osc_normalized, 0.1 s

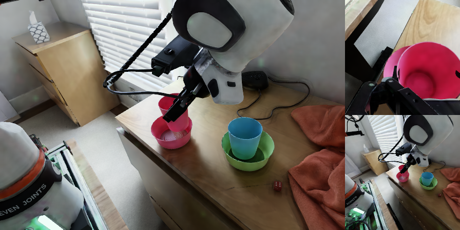R 353 4 104, -31 59 -75, 88 47 0, 74. Camera 124 -398 450, 38 69 -62, 79 -59 -16

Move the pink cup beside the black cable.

[0.002, 0.000, 0.033, -0.019, -0.012, 0.001, 0.22]
